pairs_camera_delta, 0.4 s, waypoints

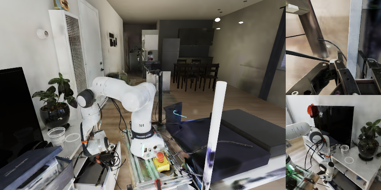R -272 617 1155, 20 97 16, -98 19 9, 30. Camera 1247, 0 -95 -33

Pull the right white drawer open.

position x=-18 y=-51 z=-10 rotation rx=-0.6 ry=-4.1 rz=+0.5 grip=+36
